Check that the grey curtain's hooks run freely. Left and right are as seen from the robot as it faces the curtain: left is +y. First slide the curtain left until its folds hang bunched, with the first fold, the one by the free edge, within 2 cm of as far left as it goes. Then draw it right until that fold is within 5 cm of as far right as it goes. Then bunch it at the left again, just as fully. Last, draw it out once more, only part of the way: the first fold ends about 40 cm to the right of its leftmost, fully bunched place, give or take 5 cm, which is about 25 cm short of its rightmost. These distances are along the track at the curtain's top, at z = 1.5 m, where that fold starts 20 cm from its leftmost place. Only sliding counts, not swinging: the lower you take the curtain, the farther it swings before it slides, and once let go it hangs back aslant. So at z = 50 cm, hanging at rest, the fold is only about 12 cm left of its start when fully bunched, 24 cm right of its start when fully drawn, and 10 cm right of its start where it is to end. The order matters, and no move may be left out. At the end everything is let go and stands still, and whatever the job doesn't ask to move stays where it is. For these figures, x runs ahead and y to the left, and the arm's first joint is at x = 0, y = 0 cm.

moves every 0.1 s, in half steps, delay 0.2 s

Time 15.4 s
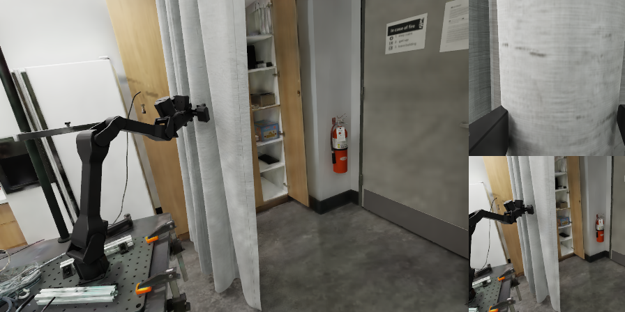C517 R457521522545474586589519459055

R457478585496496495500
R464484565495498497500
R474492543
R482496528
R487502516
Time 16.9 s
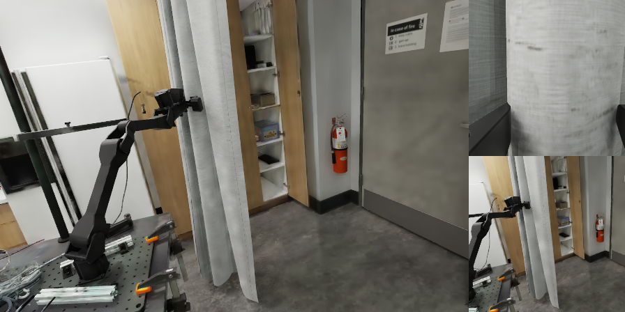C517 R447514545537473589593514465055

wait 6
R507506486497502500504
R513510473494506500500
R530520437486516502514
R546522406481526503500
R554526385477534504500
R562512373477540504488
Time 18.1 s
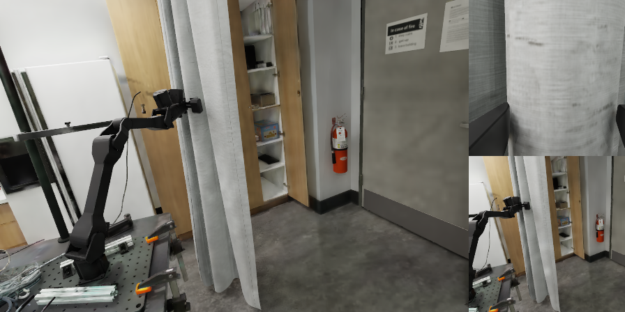C517 R449518538541481589591513460064

R560504370477538504490
R555500371477532504495
R558496371479526503500
R565496370477524501500
R563496386480520501500
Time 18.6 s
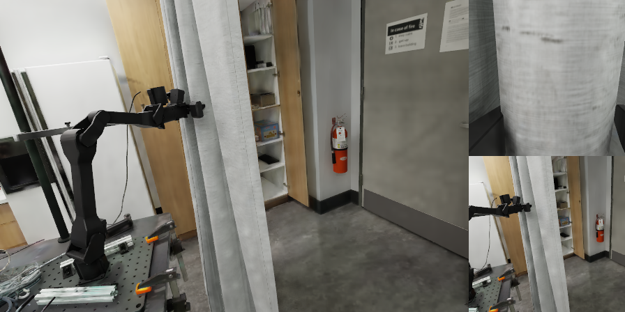C517 R462523507565502576576504435056

R554492401484516500500
R546490437490508501500
R542492466493502501500
R541488470493502501500
R537488466493502501500
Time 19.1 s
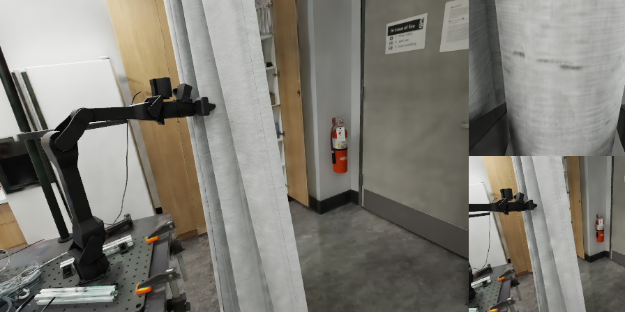C517 R476523483573514567568495426056

R530490467494502500500
R524490469
R513490481499504498494
R508488488500504497494
R509486477499504498488
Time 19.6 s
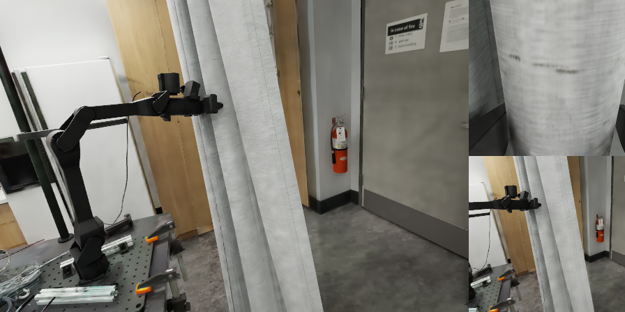C517 R482523478573519566568493427056

R516488460496504498488
R533482419489506499488
R548478387483508499488
R556472368480512498494
R559468363480512498494
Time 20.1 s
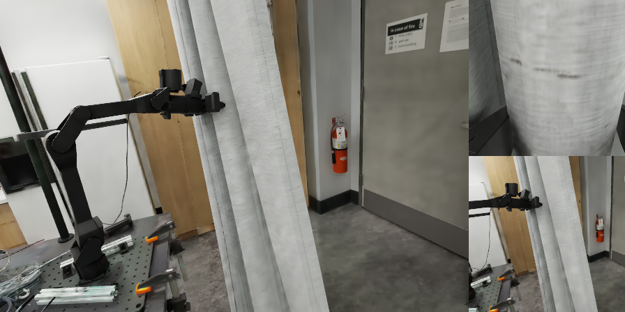C517 R486523469572524565569490428050

R557464364480512498494
R556460362482512497504
R551458372485510495500
R547456383488506492500
R537460405495508491500
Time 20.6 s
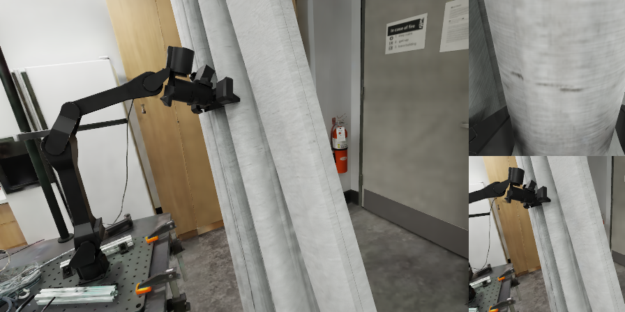C517 R499518437575536555565479426050

R529466423499512493500
R525464434502516493500
R523462435502516490500
R524462429504518489500
R524462427504520486500
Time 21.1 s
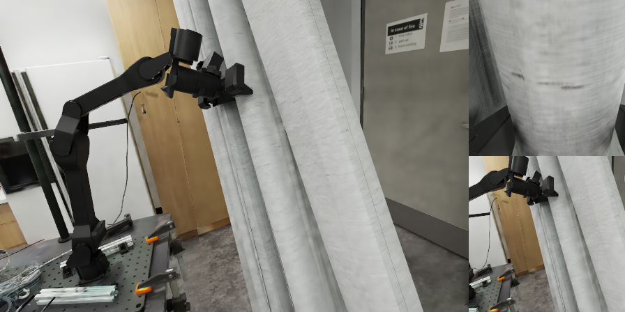C517 R508512418578536550560476424050

R520466438504518486500
R515470450504514486500
R500484484502506493500
R485492510501500502500
R466506550506492500500
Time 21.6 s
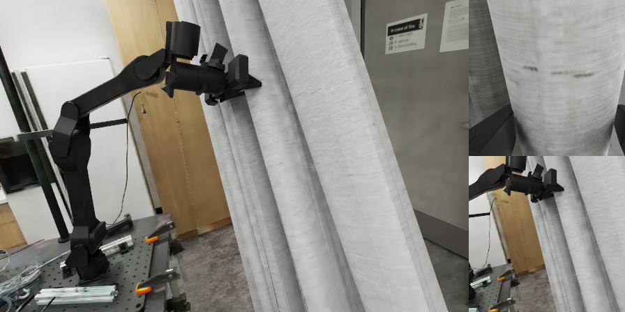C517 R513508406585529543550475417050

R453516577513486497500
R443522599518488493500
R438518606521492490500
R436514607522496489500
R435510606522500489504
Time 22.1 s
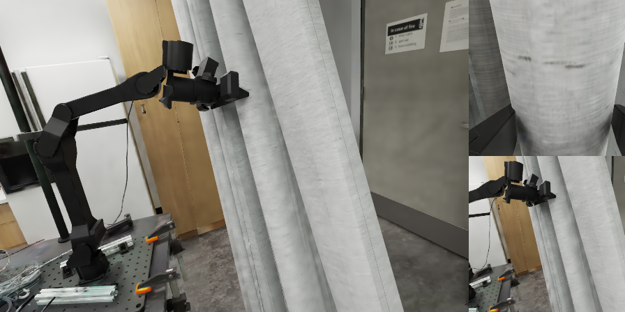C517 R504515424581526553558483420048

R437508602522502489500
R437506604523502490500
R443504599520502493504
R447500598517502496500
R465496567513504497500
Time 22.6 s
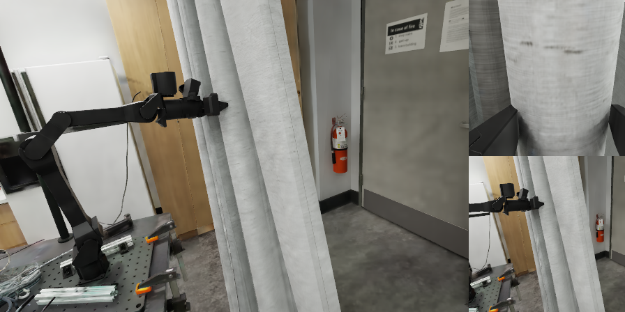C517 R488521454581512558559492419047

R477490541510504497500
R494488508505506496500
R502486493503506497500
R504486489503504497504
R505484490
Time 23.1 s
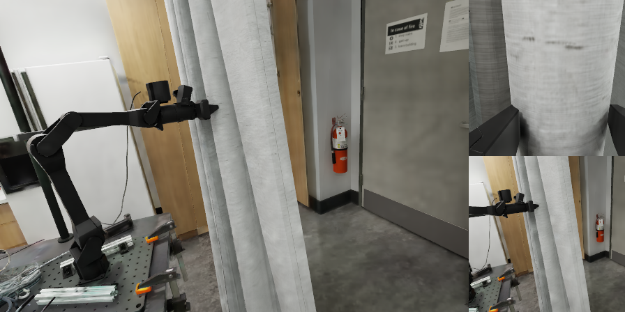C517 R480522469581508558559497419046

R503486492
R502486490
R503488492
R502492496
R499494498
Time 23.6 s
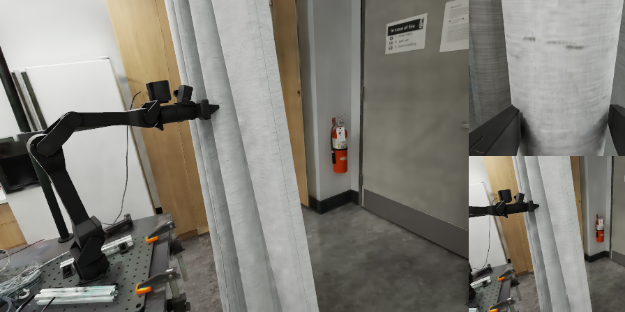C517 R481522468582508557558496418045

R499494498
R500496500
R500496500
R499496498
hold
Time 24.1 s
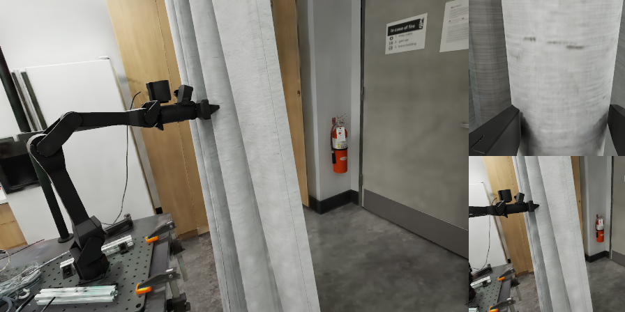C517 R481522467582508557557496418045

R500498500500500500528
R500500500500500500528
R499498498500500500519
R503518503
R501512504
R501506502
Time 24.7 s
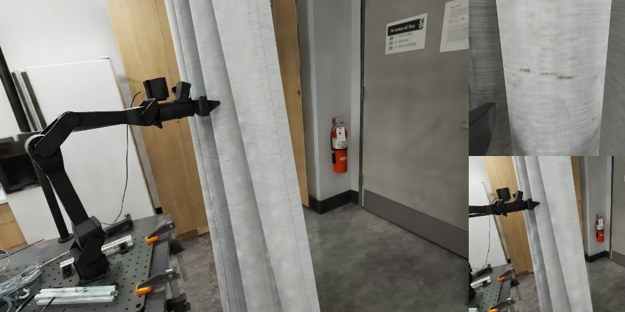C517 R481519467582504556557497418073

hold
hold
R507502508
R516502513
R519500516
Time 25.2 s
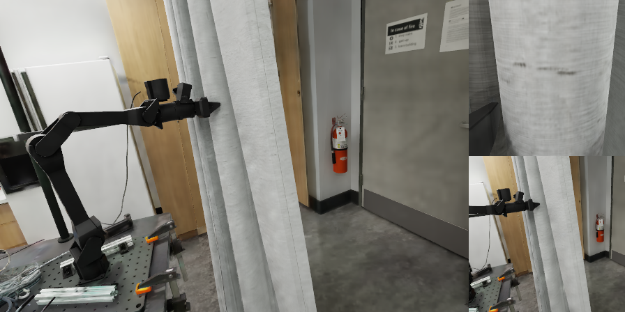C517 R481520467582506556557497418071

R519498516
R512498511502500499494
R505498503502500499494
R505496485496500501488
R512494468493500501488
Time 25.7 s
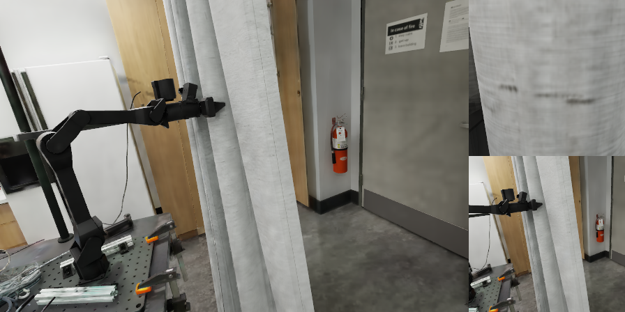C517 R485521470582506556557497418064

R526488433484502500488
R539480404479504500488
R546474382476504500494
R548470377477504498494
R548466375480504496494
